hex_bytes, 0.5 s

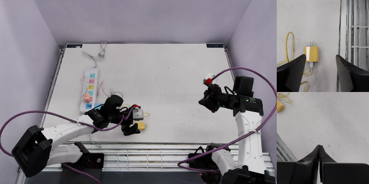R 260 745 396, -63 57 53, 64 1 77, 0. L -23 859 329, 84 54 3, 5 -3 -100, 61. Camera 962, -2 86 52, 100 3 0

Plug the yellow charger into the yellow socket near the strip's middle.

800800800800800800FFF67C7429268227F17E73ED
